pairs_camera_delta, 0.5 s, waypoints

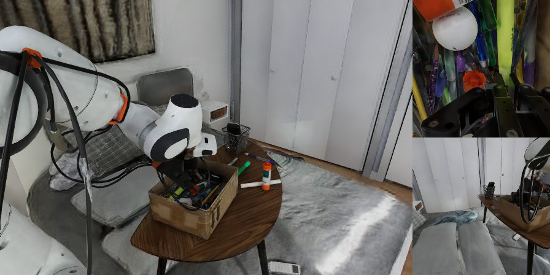R -66 152 860, -4 71 71, -77 -48 43, 12. Camera 590, -5 -89 -45

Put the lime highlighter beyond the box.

position x=+81 y=-109 z=+2 rotation rx=-4.2 ry=+0.7 rz=-1.5 grip=-12
